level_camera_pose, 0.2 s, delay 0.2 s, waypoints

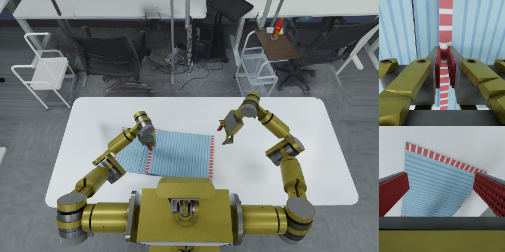R 200 1128 571, -27 96 -7, 24 -1 -97, 82. L -217 1266 570, 0 100 -1, 100 0 -10, 9. Camera 1320, 2 87 49, 100 -2 0
R550782393473596493524499403082 L446817393500600499600500490009

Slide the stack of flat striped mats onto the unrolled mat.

R550782393473596493524500403083 L440817393500600499600500490000
